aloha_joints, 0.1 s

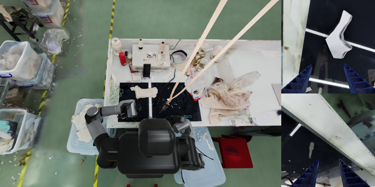R joints 15 -26 6 -144 -34 91 66, 223 -178 34, 23 24 -94, -74 68 -1, 43. L joints -59 47 -64 -119 63 89 -101, 276 89 44, 0 0 -100, 95 32 0, 67. Camera 65 49 1215, 34 -2 -94, -1 -100 1
[-1.033, 0.814, -1.112, -2.078, 1.099, 1.545, -1.768, 0.65, 0.261, -0.461, 0.098, -2.513, -0.601, 1.591, 1.150, 0.41]

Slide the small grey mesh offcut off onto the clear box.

[-1.001, 0.855, -1.090, -2.100, 1.094, 1.541, -1.845, 0.66, 0.190, -0.417, 0.253, -2.512, -0.458, 1.615, 1.275, 0.41]
